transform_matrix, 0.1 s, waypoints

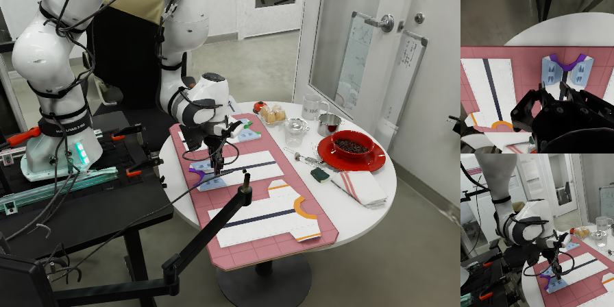R 403 -104 90, 0 1 -100, 19 98 1, 44. Camera -33 -1011 894, 38 71 -59, 88 -47 0
matrix: -0.982 0.191 0.000 0.403 0.191 0.982 0.007 -0.104 0.001 0.006 -1.000 0.090; gripper: 0.044

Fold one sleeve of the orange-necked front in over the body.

matrix: -0.980 0.199 -0.002 0.429 0.199 0.980 0.003 -0.118 0.003 0.003 -1.000 0.100
